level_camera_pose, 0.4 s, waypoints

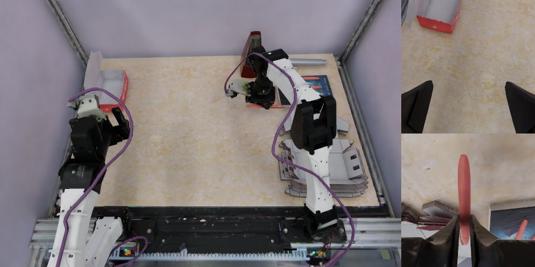R 213 874 606, -5 100 6, 8 -5 100, 12. L -299 721 435, -12 40 91, 97 -15 19, 89. Camera 969, -3 87 49, 100 4 0
R553719401495600506508495600012 L425680359488540591597485519089

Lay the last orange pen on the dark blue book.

R590720416491599514499486599000
